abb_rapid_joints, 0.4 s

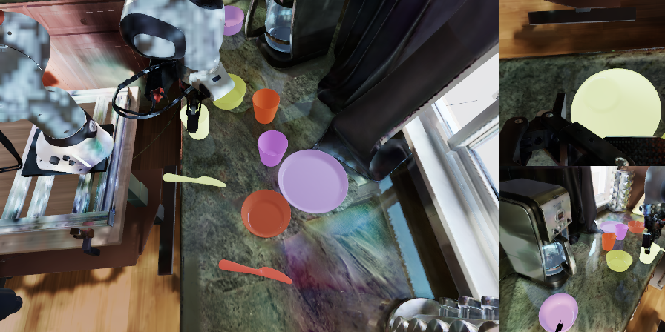R joints 1 -15 -3 -153 -1 127 1, 343 -12 72, -23 1 -97, 5 100 0, 88. Camera 463 -475 676, 3 45 -89, 100 -7 0
MoveAbsJ [1.0,-14.6,-3.1,-153.1,-0.7,126.8,0.7], vmax, fine, tool0;
g_MoveTo 88.4;

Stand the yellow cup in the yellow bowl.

MoveAbsJ [1.2,-14.7,-3.1,-152.8,-0.8,126.5,0.4], vmax, fine, tool0;
g_MoveTo 58.2;
